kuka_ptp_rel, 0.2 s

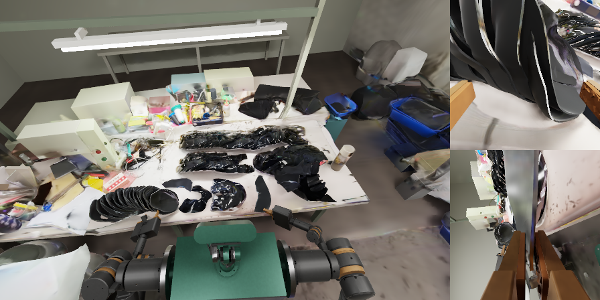R joints 82 -74 70 119 52 -44 -129, 343 -232 100, 55 77 -32, -22 -23 -95, 5. L joints -43 -100 106 -144 23 29 -24, 358 430 90, 94 1 -35, 13 -94 33, 72. Camera -128 -4 1213, 65 -1 -76, -4 -100 -2

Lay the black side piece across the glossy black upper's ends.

R: PTP_REL {A1 0.22, A2 -0.55, A3 -0.61, A4 0.19, A5 -1.39, A6 -0.18, A7 0.92}
R: GRIP(0.0)
